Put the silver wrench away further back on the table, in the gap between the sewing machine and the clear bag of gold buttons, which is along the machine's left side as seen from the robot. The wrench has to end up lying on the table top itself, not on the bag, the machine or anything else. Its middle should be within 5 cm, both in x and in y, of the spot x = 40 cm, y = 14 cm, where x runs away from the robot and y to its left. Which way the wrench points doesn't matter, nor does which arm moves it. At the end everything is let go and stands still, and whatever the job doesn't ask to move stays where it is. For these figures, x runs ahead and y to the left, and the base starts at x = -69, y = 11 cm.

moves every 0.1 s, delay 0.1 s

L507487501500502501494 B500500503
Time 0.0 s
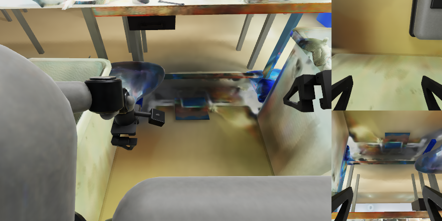C548 R577568316499582557400500498089e618563230 L471616324499600503500503400089e416528269

L517475501500505501494
L525458504501508503494
L534449503501511503500e516470512
L536444504502512503500e519465512
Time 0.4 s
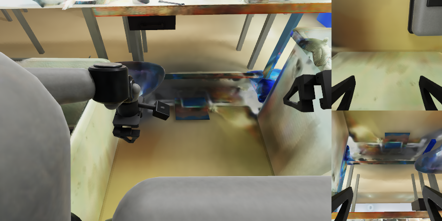C548 R577568316499582557400500498089e618563230 L475605325496600502494502400082e419524271

L534443505502511503500
L531445506502510504495
L532446505501510504495
L532446505501510504495e525464505
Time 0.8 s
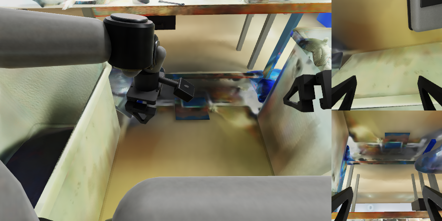C548 R577568316499582557400500498089e618563230 L488584326491599504480502402078e426512275

L531447505501510504500e527462501
L532444505502511504500
L532446504501511504500
L532446504501511504495
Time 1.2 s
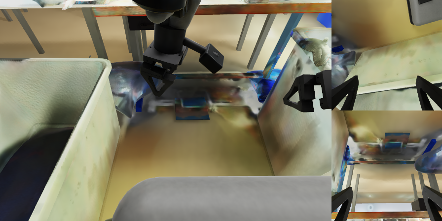C548 R577568316499582557400500498089e618563230 L499563328486599507468502405075e435499276

L531448503500510504495e530470495
L532448502501510504494e533469492
L532445503502511505500
L521468500500508503500
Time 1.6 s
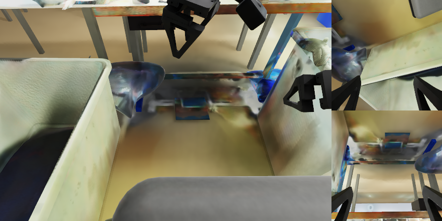C548 R577568316499582557400500498089e618563230 L510542330481598510456500410067e445489274

L510488499
L503501497
L501503497
L501503497
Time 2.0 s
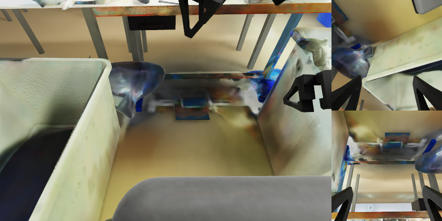C548 R577568316499582557400500498089e618563230 L514535330480597513452502412066e450486273

L501503498
L501502499
hold
hold
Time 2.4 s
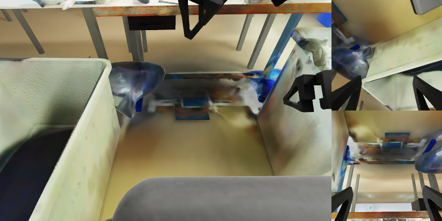C548 R577568316499582557400500498089e618563230 L514535330480597512452501413066e450486273

B505500500
B510500500
B515500500
B518500500
B519500500
B519500500
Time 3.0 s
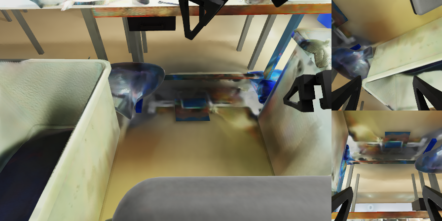C548 R577568316499582557400500498089e618563230 L514535330480597512451501413066e450486273

B519500500
B519500500
B519500500
B519500500
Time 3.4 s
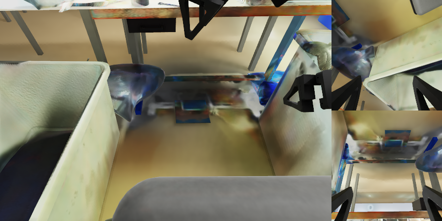C548 R577568316499582557400500498089e618563230 L514535330480597512451501413066e450486273

B519500500
B519500500
B519500500
B519500500
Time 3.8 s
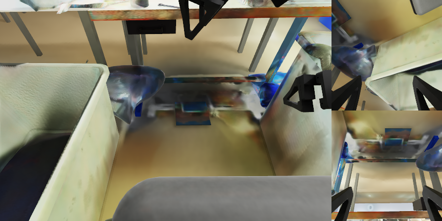C548 R577568316499582557400500498089e618563230 L514535330480597512451501413066e450486273

B519500500
B519500500
B519500500
B519500500
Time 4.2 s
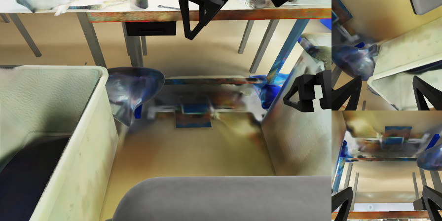C548 R577568316499582557400500498089e618563230 L514535330480597512451501413066e450486273

B519500500
B519500500
B519500500
B519500500
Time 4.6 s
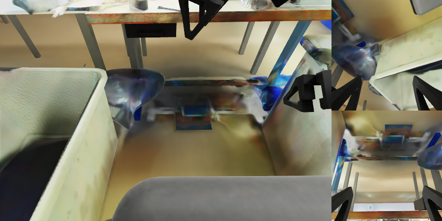C548 R577568316499582557400500498089e618563230 L514535330480597512451501413066e450486273

B519500500
B519500500
B519500500
B519500500
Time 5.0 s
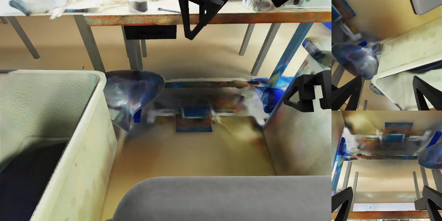C548 R577568316499582557400500498089e618563230 L514535330480597512451501413066e450486273

B519500500
B519500500
B519500500
B520500500
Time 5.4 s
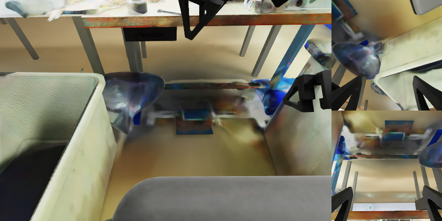C548 R577568316499582557400500498089e618563230 L514535330480597512451501413066e450486273

B520500500
B519500500
B519500500
B519500500
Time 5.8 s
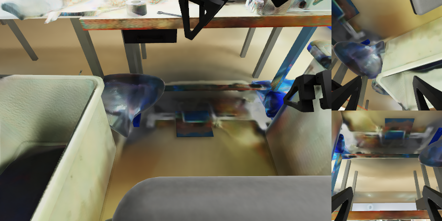C548 R577568316499582557400500498089e618563230 L514535330480597512451501413066e450486273

B519500500
B519500500
B519500500
B519500500
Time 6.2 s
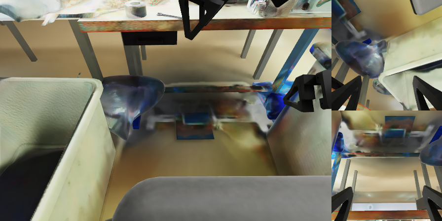C548 R577568316499582557400500498089e618563230 L514535330480597512451501413066e450486273

B519500500
B519500500
B519500500
B519500500
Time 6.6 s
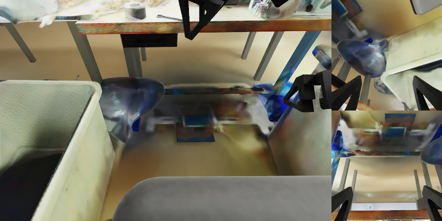C548 R577568316499582557400500498089e618563230 L514535330480597512451501413066e450486273

B519500500
B519500500
B519500500
B519500500
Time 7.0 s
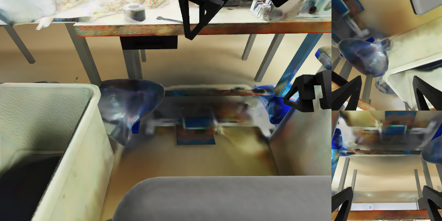C548 R577568316499582557400500498089e618563230 L514535330480597512451501413066e450486273

B519500500
B519500500
B519500500
B519500500
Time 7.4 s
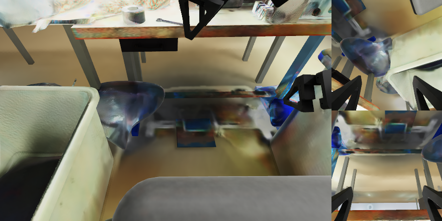C548 R577568316499582557400500498089e618563230 L514535330480597512451501413066e450486273

B519500500
B519500500
B519500500
B519500500
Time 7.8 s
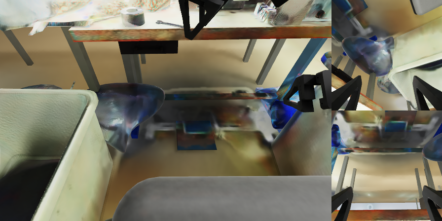C548 R577568316499582557400500498089e618563230 L514535330480597512451501413066e450486273

B519500500
B519500500
B519500500
B519500500
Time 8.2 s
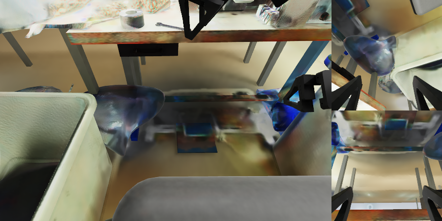C548 R577568316499582557400500498089e618563230 L514535330480597512451501413066e450486273

B519500500
B519500500
B520500500
B520500500
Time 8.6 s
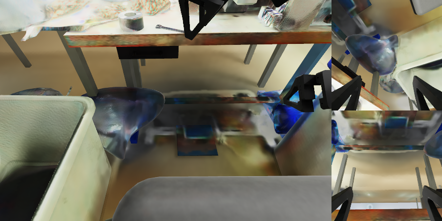C548 R577568316499582557400500498089e618563230 L514535330480597512451501413066e450486273

B520500500
B519500500
B519500500
B519500500
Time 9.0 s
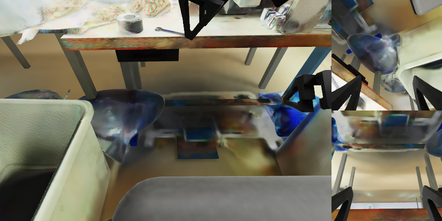C548 R577568316499582557400500498089e618563230 L514535330480597512451501413066e450486273

B519500500
B519500500
B519500500
B519500500
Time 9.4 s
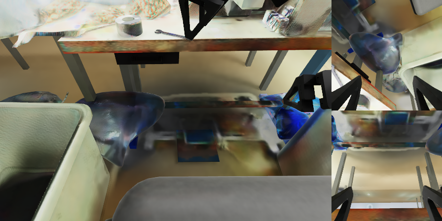C548 R577568316499582557400500498089e618563230 L514535330480597512451501413066e450486273

B519500500
B519500500
B519500500
B519500500
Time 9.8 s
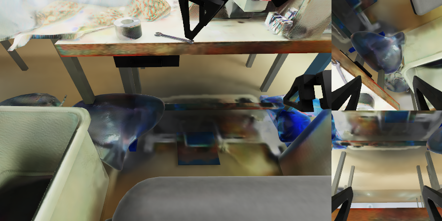C548 R577568316499582557400500498089e618563230 L514535330480597512451501413066e450486273

B519500500
B519500500
B519500500
B519500500
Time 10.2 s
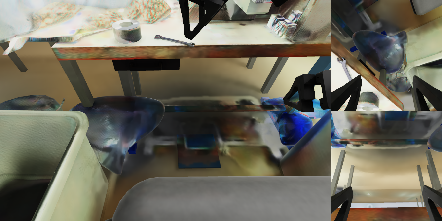C548 R577568316499582557400500498089e618563230 L514535330480597512451501413066e450486273

B519500500
B519500500
B519500500
B519500500
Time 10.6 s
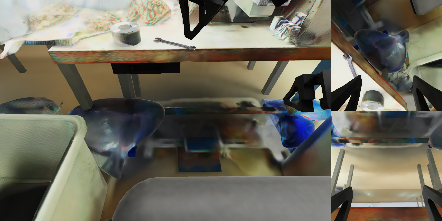C548 R577568316499582557400500498089e618563230 L514535330480597512451501413066e450486273

B519500500
B519500500
B519500500
B519500500
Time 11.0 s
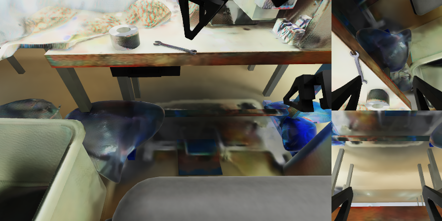C548 R577568316499582557400500498089e618563230 L514535330480597512451501413066e450486273

B519500500
B519500500
B519500500
B519500500
